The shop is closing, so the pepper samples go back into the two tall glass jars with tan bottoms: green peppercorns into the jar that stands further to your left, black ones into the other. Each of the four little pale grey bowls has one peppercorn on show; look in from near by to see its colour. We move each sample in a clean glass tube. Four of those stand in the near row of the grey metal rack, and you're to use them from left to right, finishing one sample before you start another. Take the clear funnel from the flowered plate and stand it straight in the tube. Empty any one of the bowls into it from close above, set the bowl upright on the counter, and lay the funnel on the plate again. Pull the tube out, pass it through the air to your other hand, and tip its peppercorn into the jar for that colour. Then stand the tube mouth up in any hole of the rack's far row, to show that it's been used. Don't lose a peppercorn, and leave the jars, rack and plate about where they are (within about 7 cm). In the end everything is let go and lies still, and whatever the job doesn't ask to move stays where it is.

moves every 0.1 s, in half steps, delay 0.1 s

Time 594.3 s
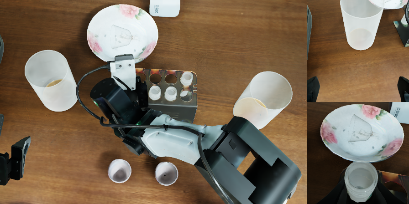C567 R490689346491551586599496512029 L435665300519564575597499476086

R496500499
R496500499
hold
R498500500498500500514
R498500500498500500509
hold
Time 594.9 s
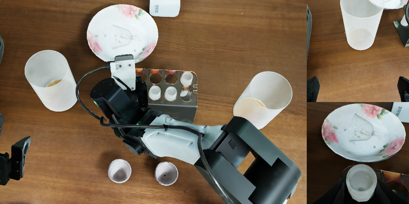C567 R490690346490551585599498513037 L435665300519564575597499476086

R502496502
R502496502
R502496504
R501494504
R497478504504502501500 L507498507498502496500
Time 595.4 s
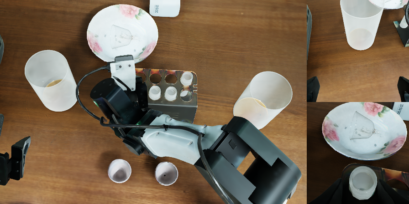C567 R490690346490552585599498513038 L435665300519564575597499476086

R491462505506502503500 L514494514493502491500
R496442497504496501500 L533482540483504478500
R500424484500490500500 L546466563474504471500
R520398469494474497500 L562458591461496463500
R534380463489458495500 L570456608452486458500
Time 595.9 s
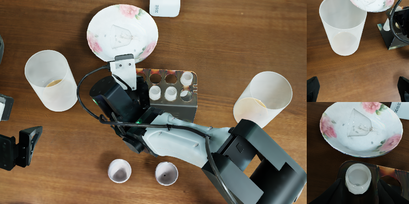C567 R491687344491556582599494515038 L444662307534568565593485466086

R570386461483446492500 L574460621446470459500
R599412457476438489500 L573464628443456461500
R619444454475438491505 L570474634439440464500
R621462450475436497505 L566478639437428466500
R621472450482442504505 L561498641433414468500
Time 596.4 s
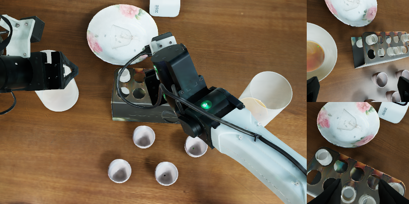C567 R515667338478570568592493538041 L462655334548578541587452489086

R617472453492446513500 L557512642430404471500
R613468457505452522500 L550536639430394471500
R612466459515454526500 L546552637430384473500
R608466460526460529500 L534580623432380474500
R600464463536464532500 L527600612434376476500
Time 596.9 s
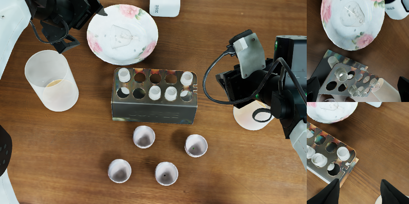C567 R550662334464571560587503549044 L475662363544585529564448557086

R574466466540468527500 L515614583441384479500
R553470471541472523500 L508618563447392483500
R519484477530474516505 L501598542462414487500
R500494482520480514505 L500578530473434491500
R484498486511484511500 L496548515482456498500
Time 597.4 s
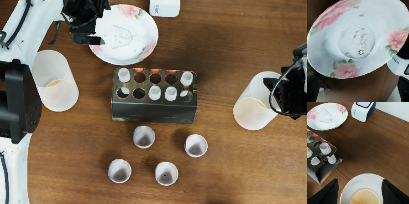C567 R570656330452554569584504555048 L479683378540588525509469595086

R484502488507488507500 L494540503486472502500
R485506490503490508500 L496534499491484505500
R487508490503492506500 L496528499493490505500
R487506490503494506500 L495530495493492507500
R487506490503494506500 L495530495493494507500
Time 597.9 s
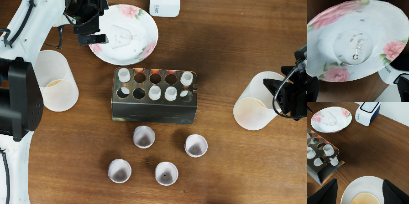C567 R570656330449552569581504558049 L479686380539588526496473596086

R489502493502496504500 L495528495493494507500
R493498495 L495528495495494507500
R496496497 L497526494495496507500
R498496498 L498518496497498504500
R500496500 L498510498
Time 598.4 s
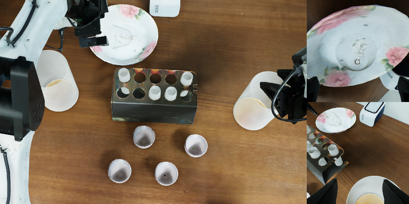C567 R568657329446550568580505560049 L479688380536590525495475597086

L498504498
hold
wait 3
L502504502500498500500
L504512503
L511530509500496500500
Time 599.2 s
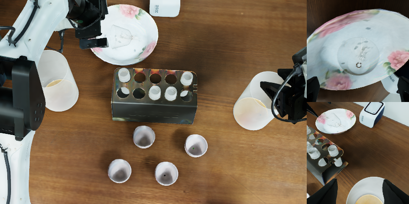C567 R568657329446550568580505560049 L479690379535590525494476597086

L518546512498496500500
L524564513
L526570513496496501500
L522558511
L517544508
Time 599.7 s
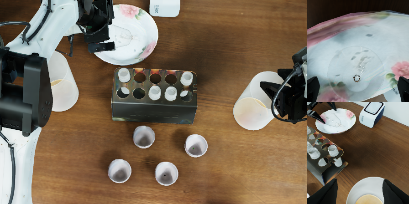C567 R568657329446550568580505560049 L483700382535590525493476597086

L511526507
L505516505
L503504506502500500493
L503498506502500500493
L502498504
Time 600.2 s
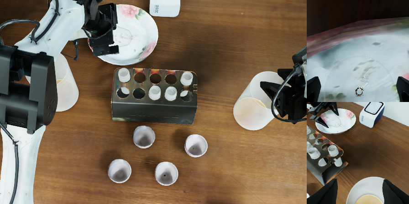C567 R568657329446550568580505560049 L484705383535590525492476597082

hold
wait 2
L502498504
L502498504
L501496504
L501494504
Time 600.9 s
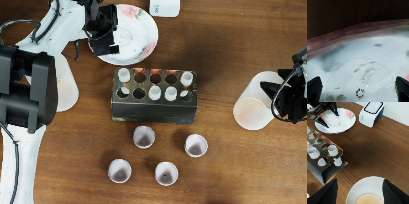C567 R568657329446550568580504560049 L484706383534591524492477597080

L501492504
L501492504
L501492504
L501494504
L500496502
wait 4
L500498502500500500495
L500498502500500500495
